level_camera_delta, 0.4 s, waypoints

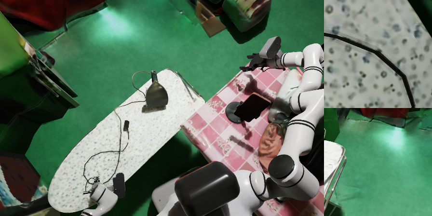R 400 1032 508, -45 82 35, 57 -3 82, 64. L -309 1179 -51, -32 95 7, 9 11 -99, 39. Camera 1211, 0 96 27, 100 0 0

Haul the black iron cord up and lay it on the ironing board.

L507438503508499489501
